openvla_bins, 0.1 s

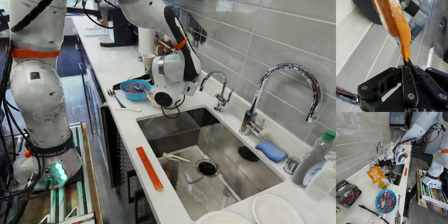R 99 -222 1018, 34 -52 79, -43 -83 -36, 2. Camera 609, 7 -83 -55

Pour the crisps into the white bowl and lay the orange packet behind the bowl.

132 132 135 122 126 147 2
